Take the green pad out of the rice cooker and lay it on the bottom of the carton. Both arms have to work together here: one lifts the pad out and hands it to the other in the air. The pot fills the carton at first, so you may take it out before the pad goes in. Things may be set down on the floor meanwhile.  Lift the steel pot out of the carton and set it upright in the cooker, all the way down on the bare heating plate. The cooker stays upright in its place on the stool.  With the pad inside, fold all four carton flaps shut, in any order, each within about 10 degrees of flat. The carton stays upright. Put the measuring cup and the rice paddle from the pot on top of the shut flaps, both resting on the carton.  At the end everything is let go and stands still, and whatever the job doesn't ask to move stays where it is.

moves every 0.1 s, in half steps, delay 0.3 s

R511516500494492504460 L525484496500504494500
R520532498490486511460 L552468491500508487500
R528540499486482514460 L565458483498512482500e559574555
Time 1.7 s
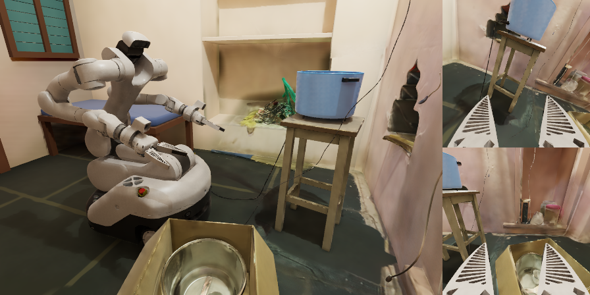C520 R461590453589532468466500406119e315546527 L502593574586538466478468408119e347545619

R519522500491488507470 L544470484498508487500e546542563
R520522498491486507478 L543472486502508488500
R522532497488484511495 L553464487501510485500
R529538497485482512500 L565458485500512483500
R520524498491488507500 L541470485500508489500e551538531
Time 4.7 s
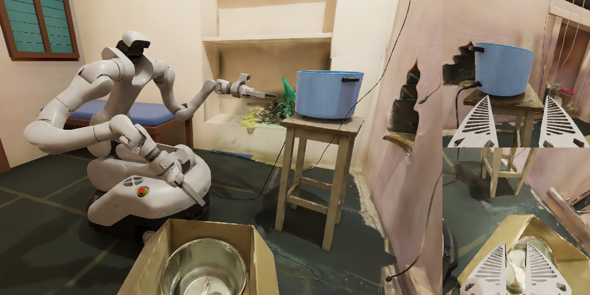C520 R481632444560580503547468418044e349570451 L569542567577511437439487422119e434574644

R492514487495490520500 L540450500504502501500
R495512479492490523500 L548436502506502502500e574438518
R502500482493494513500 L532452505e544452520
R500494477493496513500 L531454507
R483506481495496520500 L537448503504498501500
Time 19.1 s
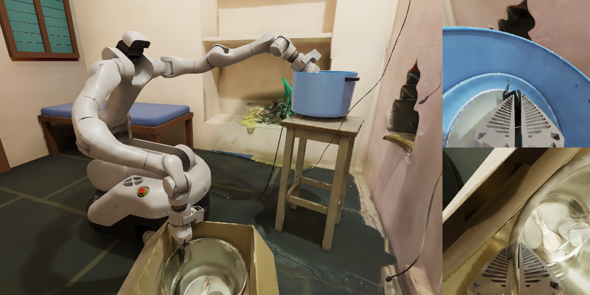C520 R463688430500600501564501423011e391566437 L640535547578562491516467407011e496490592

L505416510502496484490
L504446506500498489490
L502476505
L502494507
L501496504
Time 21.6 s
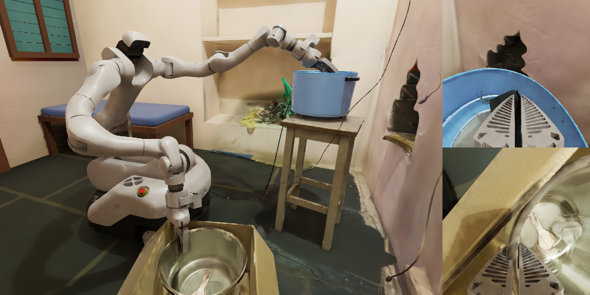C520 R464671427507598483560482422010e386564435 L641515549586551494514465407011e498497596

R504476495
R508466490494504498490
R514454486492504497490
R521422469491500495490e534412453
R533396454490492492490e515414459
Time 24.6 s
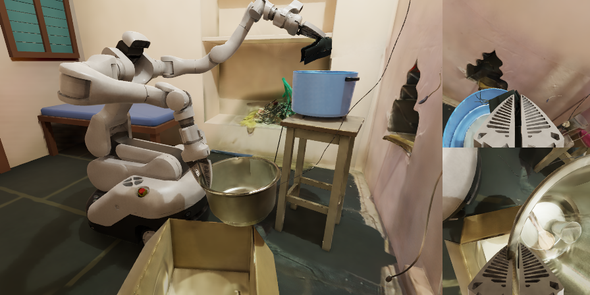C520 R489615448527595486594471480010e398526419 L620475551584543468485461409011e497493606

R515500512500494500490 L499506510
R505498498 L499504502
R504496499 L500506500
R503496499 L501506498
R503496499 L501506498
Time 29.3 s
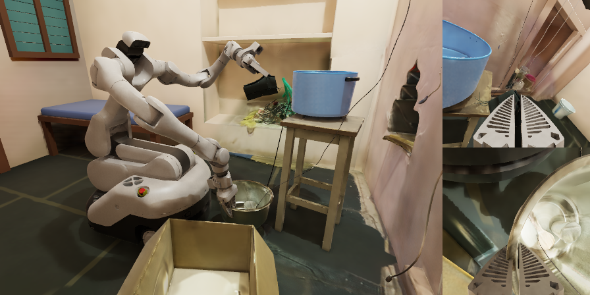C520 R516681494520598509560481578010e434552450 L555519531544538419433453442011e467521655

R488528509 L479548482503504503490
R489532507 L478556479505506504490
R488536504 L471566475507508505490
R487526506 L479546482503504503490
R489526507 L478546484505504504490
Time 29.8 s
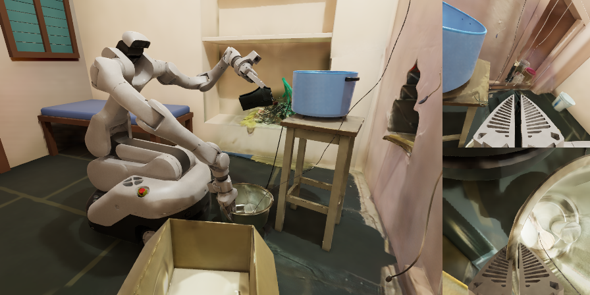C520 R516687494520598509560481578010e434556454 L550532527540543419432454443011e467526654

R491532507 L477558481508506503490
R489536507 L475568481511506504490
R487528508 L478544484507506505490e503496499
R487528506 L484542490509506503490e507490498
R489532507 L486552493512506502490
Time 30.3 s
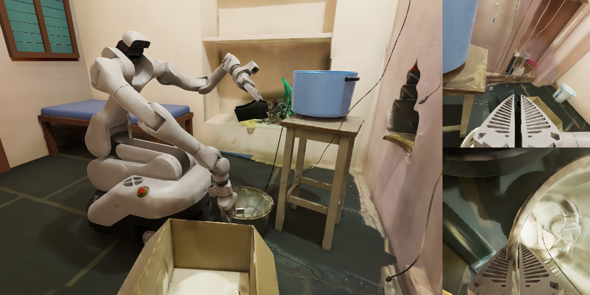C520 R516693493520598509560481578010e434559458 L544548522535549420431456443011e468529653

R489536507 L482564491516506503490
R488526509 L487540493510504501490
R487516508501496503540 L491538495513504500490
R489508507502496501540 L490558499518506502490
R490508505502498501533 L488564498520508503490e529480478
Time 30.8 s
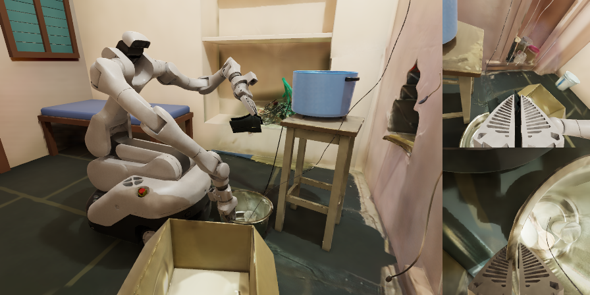C520 R516698493520598509560481578010e434562463 L540561520529559424430459441011e472528650

R489508500501500503508e492510504 L494534498512504502490e519476488
R490508499 L499530502515504501490
R487508502 L499550504520504503490
R494504498 L491560501525508502490
R492486497 L492558499525508502490
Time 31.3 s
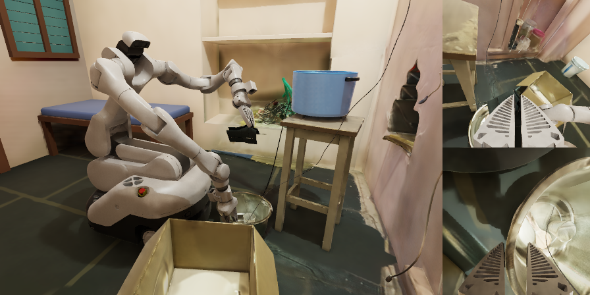C520 R515699495519598511559480578050e433563463 L537576520524571433428466439011e477526645

R491470497 L492558499524508504490e538472458
R501458492 L492556497522508504490e536468458
R504446489 L506516496511504500490
R503438491 L510494495
R505428487506504494540 L504494499
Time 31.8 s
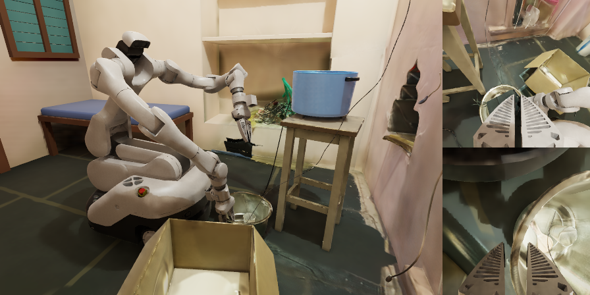C520 R511696494517598510558481579050e432561458 L533596522516585450425477437011e485524637

R504420482512504491540 Le500472506
R502418475514506490538 Le500468506
R510442482510504491519 L511484498
R510442482512504489510
R510428484519504488500 L496504501
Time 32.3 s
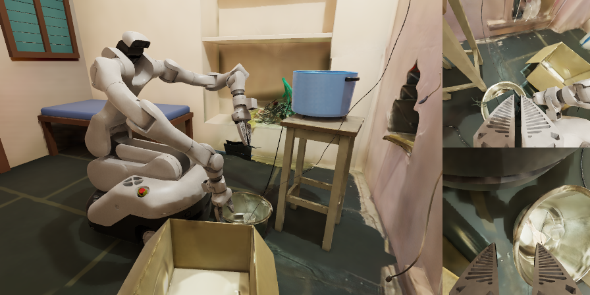C520 R508681492520597516559475577095e426552443 L534596521516586451425478438011e487521635

R509416476522506487500e430476445 L497504501e501476504
R509444480514504490500e450490467 Le501474504
R494454487514504490500 L509490499
R492436499520504486500
R498426495522504485500 L496504501
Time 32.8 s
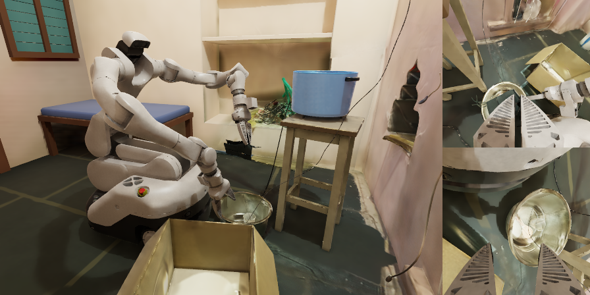C520 R509667489528592527559461571104e416546432 L534596521516586451425478438011e487518636

R499426504521504482500 L496504501
R498424516523504478500
R498436518519504481500 Le499480502
R495448526519504483500 Le501478503
R496446541520502480500 L509490499
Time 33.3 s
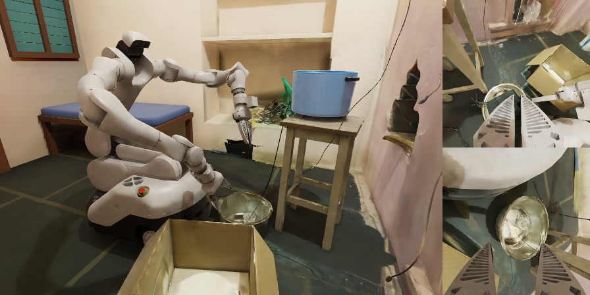C520 R505652491539582542556443560104e402542425 L535595521516586451425478438011e487516636

R493450542517502481500 L502498501
R493452544517502481500 L497504501
R493452550518502479500 L496504501
R488456553517502481500e460514505 L497502501
R488454551517502481500
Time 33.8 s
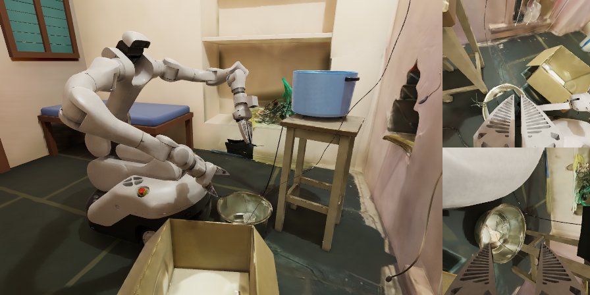C520 R503638502553565555546424546104e389541423 L535595521517585451425479437011e487514636

R491452550519504481500
R497452545519504481500 Le500484500
R507446539517504481500 Le500482500
R515440531516506480500 L507492498
R518438528515506482500
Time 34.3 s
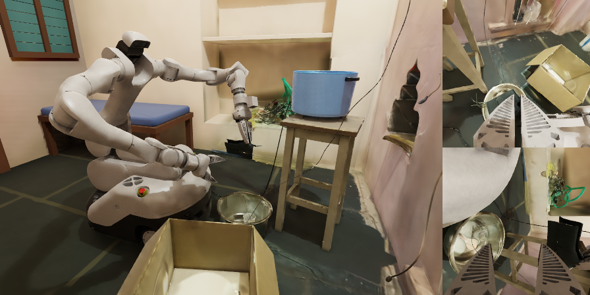C520 R501625515564545562533411531104e382543424 L534597521515586451425478438011e487513636

R513462517508504488500 L497504501
R518468504505504491500
R523462500506504489500
R526460499506506489500
R522468497505506493500
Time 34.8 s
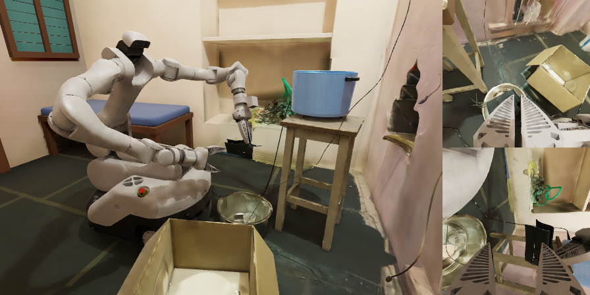C520 R503615521571532563524405521104e380545424 L535596521516586451425479438011e487511636

R520472498504504495500
R518476498504502495500 Le500486500
R515478499502502494500 Le500486500
R514482496 L507492498
R513482498502502494500
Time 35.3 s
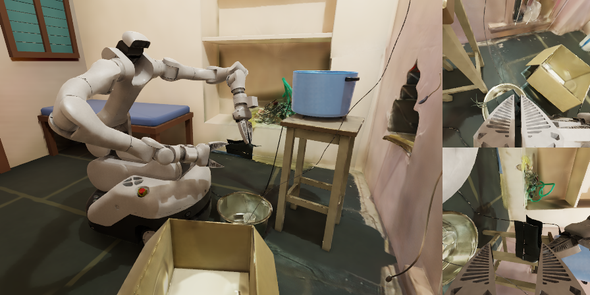C520 R507609521574526562520403516104e381546425 L534596521516586451425478438011e487511636

R513482498 L496506501
R513482498501502496500 L496504501
R512484496
R510488497
R508492496
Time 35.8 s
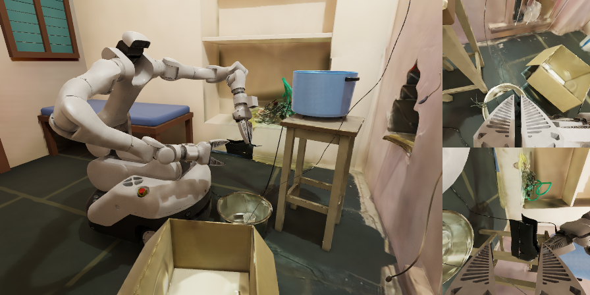C520 R508606521576523561518403514104e381546425 L535596521516586451425479437011e487510636

R508492494
R508494494
R508494496
R505496498
hold
hold
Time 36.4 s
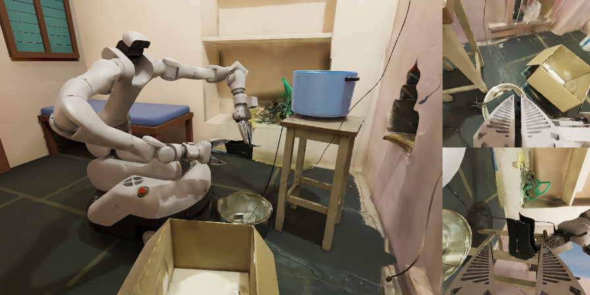C520 R509605520576523561518403514104e381546425 L535596521516586451425479438011e487509636

hold
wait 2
R519504519503500499516
R540506537503500499516
R549504547500500500509
R548504549
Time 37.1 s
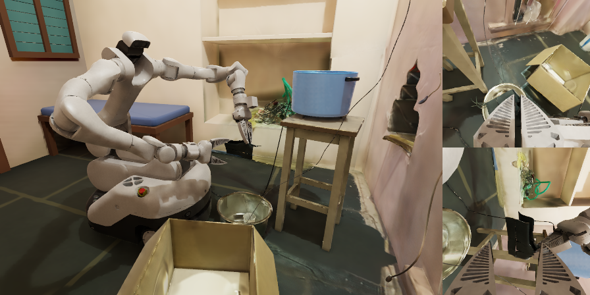C520 R510605521576522561517403514107e382547425 L535596521516586451425479438011e487509636

R551502548
R553502547
R553502547
R553502547e545536535
R532500528e525526524
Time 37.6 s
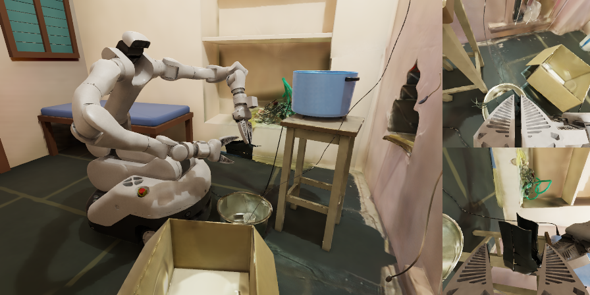C520 R523606533576522561518403514118e395554430 L535596521516586451425479438011e487509636

R503508516
R494506506502498501460
R495506502500500500460
R497502501500500500460
R496510499499500502460 L503496497
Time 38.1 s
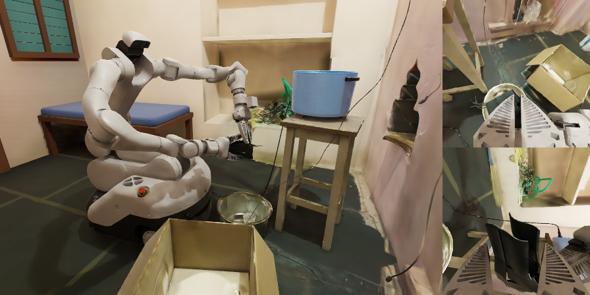C520 R530606538576522561517402513101e402559434 L535596521516586451425478438011e487509636

R497512497499500502460 L503496499
R497510497499500502460
R497510497499500502460
R496510499499500502460
R497510497
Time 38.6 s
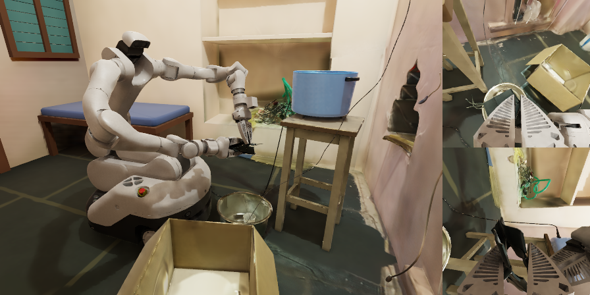C520 R530605539576520561516402513055e402559434 L534596521516586451425478438011e487509636

R497510497
R497510497
R497510497
R496510499
R496510499
R497510497 L503498499500498500540
R497510497 L503498499500498500540
R496508499 L500502500500500500533
R497506501 L493508502502502501509
L495508502
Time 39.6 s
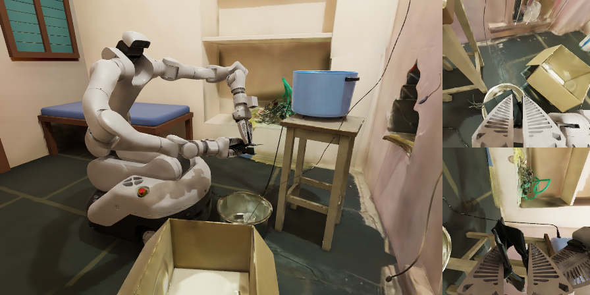C520 R530605538576521561516402513055e402559434 L535595521517585451425478437031e487509636

L495506502
L497506503
L497504501
L497502501
hold
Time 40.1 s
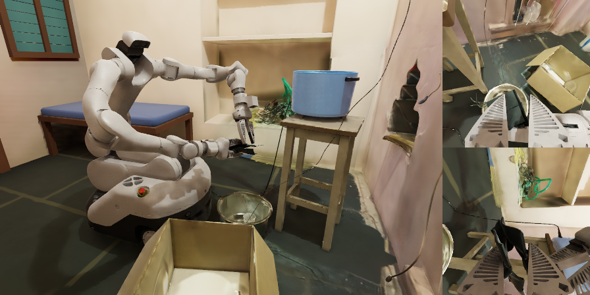C520 R530606538576521561517402513055e402559434 L535595521517585451425479437051e487509636

L494478511
L493460521
L498452523
L504468514
L502472511
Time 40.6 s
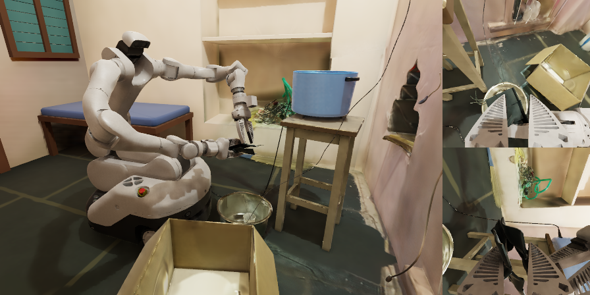C520 R530606538576521561517402513054e402559434 L533593523516586451425478438051e486508637

L500472511
L502470511
L503476510e490478509
L504480508e493478508
L506474502
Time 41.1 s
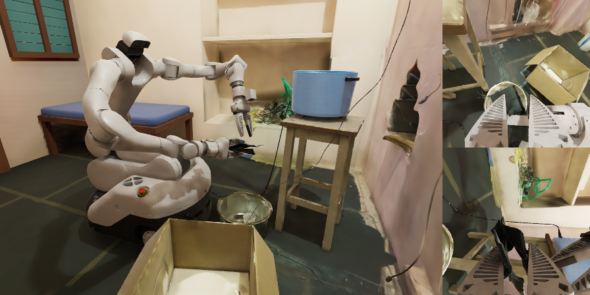C520 R530606538576521561517402513054e402559434 L532587526516586451425478438051e484505640

L502478501
L499484504
L500486506
L502488505
L501492503
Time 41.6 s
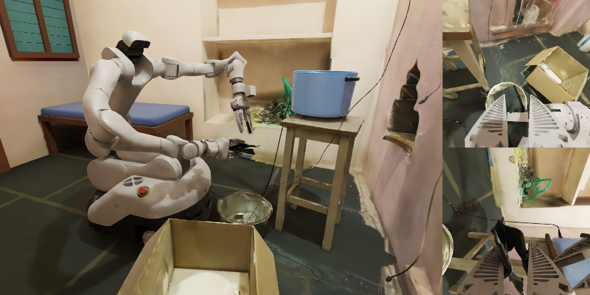C520 R530606538576521561517402513054e402559434 L532583527516586451425479438051e483502641

L502494501
L502494501
L502494501
L502496501
hold
hold
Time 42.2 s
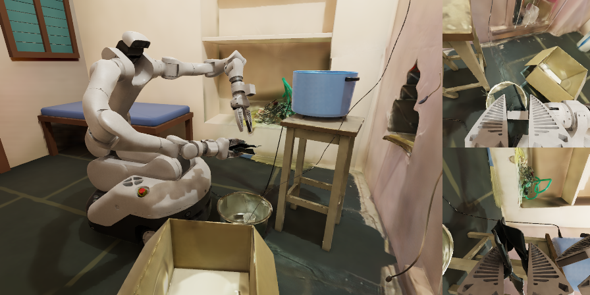C520 R530606538576521561517402513054e401559434 L532582528516586451425479438051e483501641

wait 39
R478500477497504503490
R459500456495508507490
R451502440493512508490
R467502454494508504490
R467502454495508507490
R461504444495512509490
R455504435495514509490
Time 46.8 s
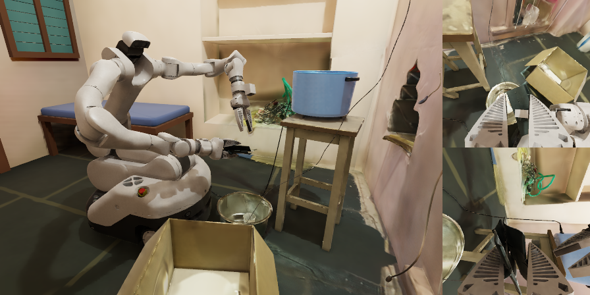C520 R522606530578527557522404515053e392554429 L532581528516586451425479438051e482501642

R470504453496510505490
R475506451497512508490e453486494 L519490507495494502460
R471508439499518510490 L536480513489490502460
R464512428498520512490 L545478516486488504467
R476510449499514510490 L529492514492492504493
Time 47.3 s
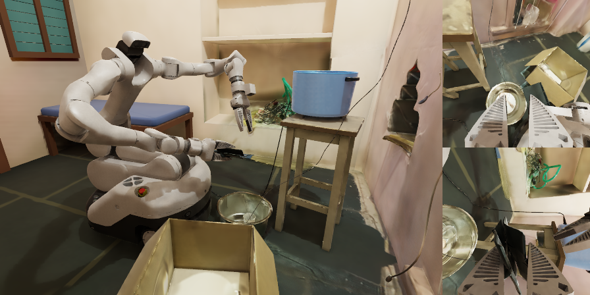C520 R514606518581533549529406515053e382549426 L533581528516585450426478437034e482501642

R482508445499516510490 L533490516493490502500
R481508434500522511490 L539482516489490502500
R479510422500526513490 L548480521486488504500
R485506452499516508490 L528492516493492502500
R488506451501516509490 L530490517493492502500
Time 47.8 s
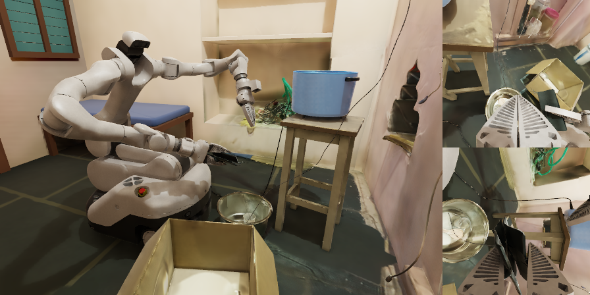C520 R508609504584541536540409510053e373544425 L542575531520580443432470434000e479501645

R487510436502522511490 L540482519489490502500
R488508428500524511490 L549480524489488502500
R488506428500524511490 L546482527489488500500
R484506424502526511490 L548480528489488500500
R488504428500526511490 L546482527491490501500
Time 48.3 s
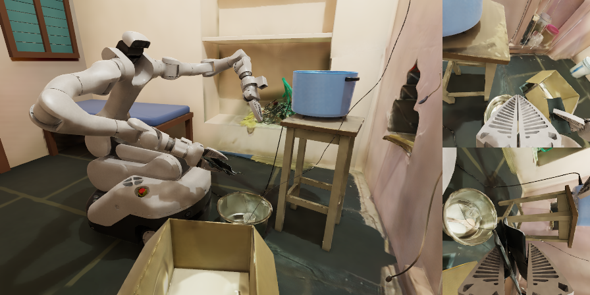C520 R504611489585549522550413501053e368540424 L552570535523575438438462431000e477501648

R492498427501526509490 L544480531491490501500
R493498425501526509490 L541478534491490501500
R494496428499524508490 L539480533494490500500
R495496426501524509490 L539480535494490500500
R493496423501526509490 L540476537492490499500
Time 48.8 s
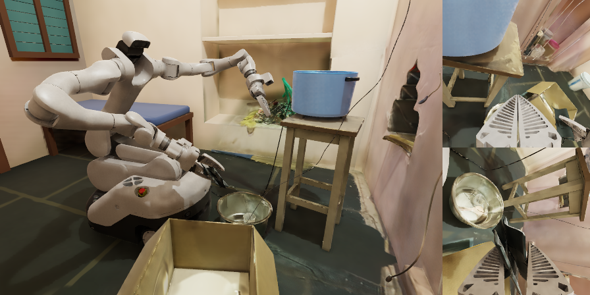C520 R499615472581558504558420486053e366537424 L563564542529569434444456430000e475500649

R496492427499524508490 L538478537492490499500
R496492427499524508490 L537478539494490500500
R494494421501524509490e510502497 L538476541494488500500
R496494427500524506490e510504497 L533476539494490498500
R466528435503524516490 L530476540494490498500
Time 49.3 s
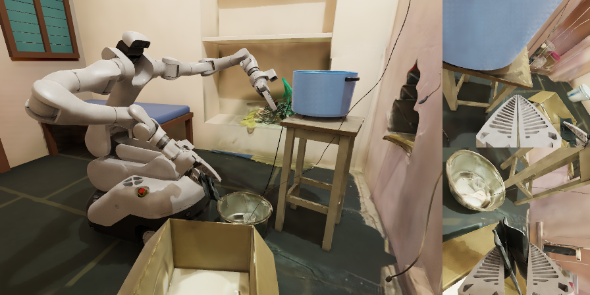C520 R494618455573567489563427472052e369535423 L572558550535565432450451428000e473500651

R479512427502526513490 L533476544494490498500
R495496424499524508490 L533476544494490498500
R496496427499524508490 L531478543494490498500
R493498423500526511490 L530478547494490500500e494508504
R496498427499524508490 L531478545496490499500e497508503
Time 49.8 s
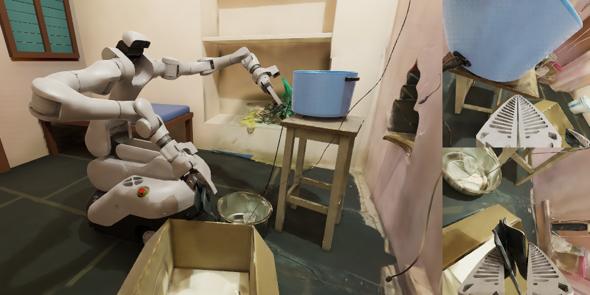C520 R491620440563574477563434458052e373536422 L579553559541561432455449427000e471499652

R496504427499524508490 L523502542497490503500
R493512425500524511490 L527496544496490501500
R495512430500524511490 L530486542496490499500
R495528441505522510490 L532486541496490499500
R499538442505520510490e530520506 L532484541494488498500
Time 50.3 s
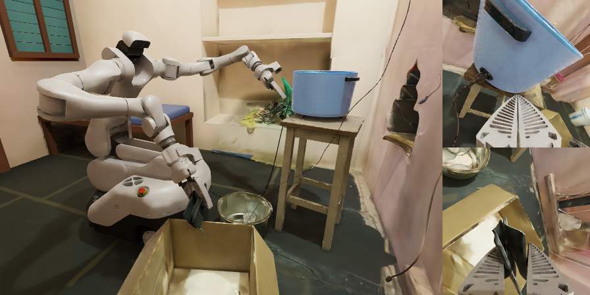C520 R487623421547581465558442443052e380537421 L588546571548557433461445426000e470499653

R496548446507520511490 L533482539494488498500
R495532466504514508490 L522490527496492499500
R499540478502510505490 L525494524497492497500
R498558480506510508490 L535494527495492496500
R499572478507510509490 L540496536494488498500e508518496
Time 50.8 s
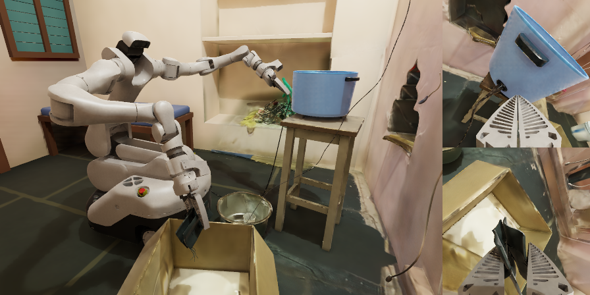C520 R485631409534586462553449432052e387541422 L595542580555553435467443425000e469499654

R505544485505506504490 L526500522496492499500e508518496
R510544491504504501490 L522534516497494503500
R508558490505504504490 L534528518496492501500
R505574493509506505490e528516510 L543514522494488498500
R506548496505504504490e523506506 L529514514498492499500
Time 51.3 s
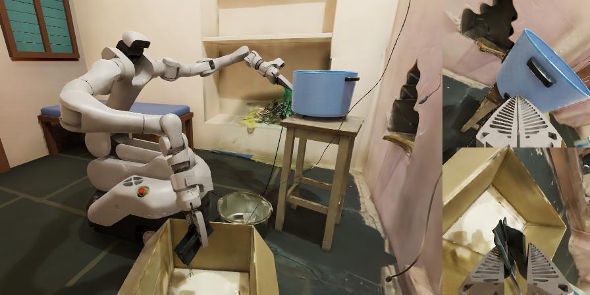C520 R485645404527590464550455426052e392545424 L602539586561549438470441425000e470501653

R517540493504504501490 L528522512498494499500
R518554492504504501490 L536528513496492499500
R509570493506504502490 L542532513494490498500
R503550497 L527526508496494499500e514526490
R501552496503502503490 L524534504497494501500e514528490
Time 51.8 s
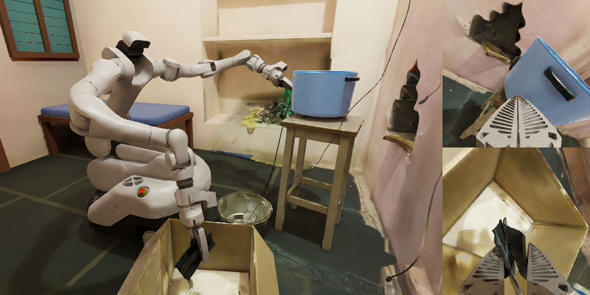C520 R486661402521592468548462421052e397549427 L612542591567545441475438425000e472504652

R503564497 L525558501497494503500
R503576497 L533560503497492503500
R502554501502500501490 L523538502
R500554500 L508522496
R503564497 L501510496
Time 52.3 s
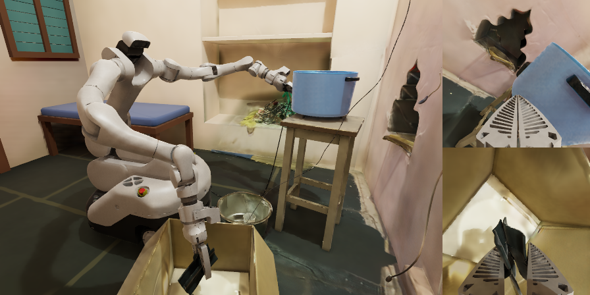C520 R487676401519593470547464419052e402555432 L620548593572541444480436426000e475508649

R500578500 L499506497
R499554502 L499506497
R499548504 L499506497
R500550500 L498506499
R499550502 L498506499e501514498
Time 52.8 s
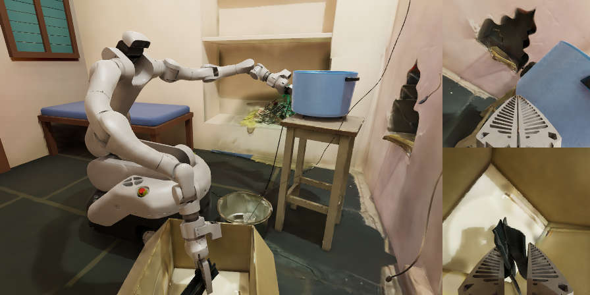C520 R487690400519594471547465419052e406562439 L621550593572542444481435426000e477510648

R499536502 L498506499e501514498
R499530502 L497518497
R499528502 L499506502
R499524504 L503488503
R499520504 L501494503
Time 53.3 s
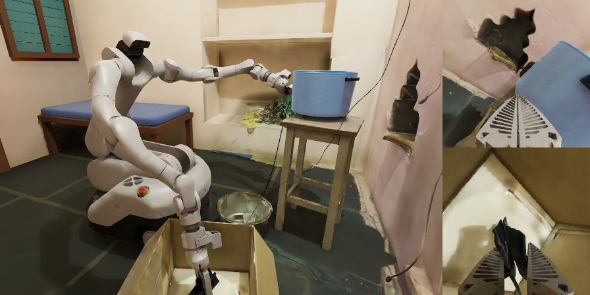C520 R488700400519594471547465419052e410567445 L621553593571543444481435426000e477511648

R497516501
R497514501
R497514501
R497514501
R497512501
